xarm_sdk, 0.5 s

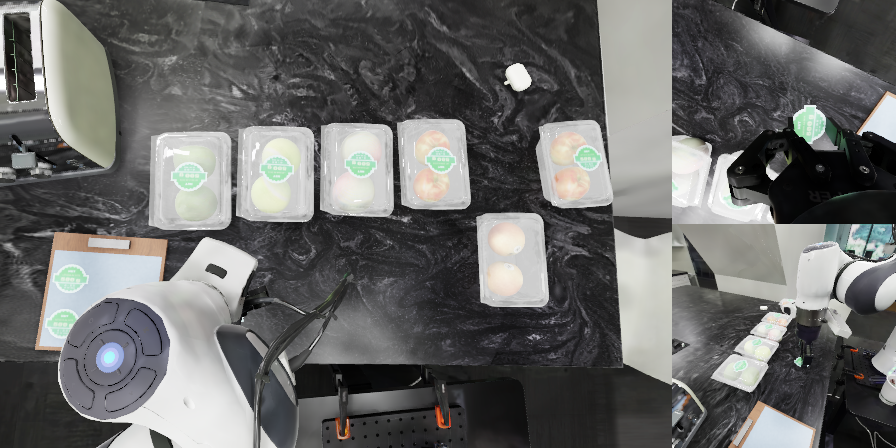R 410 275 119, -3 -4 -100, -28 96 -3, 48. Camera 461 173 700, 12 -11 -99, -6 -99 11
arm.set_servo_cartesian([409.6, 275.2, 118.7, -178.2, -2.0, -163.6])
arm.set_gripper_position(467)

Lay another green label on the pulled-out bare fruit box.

arm.set_servo_cartesian([417.8, 187.7, 125.1, -179.2, 0.1, -181.6])
arm.set_gripper_position(82)
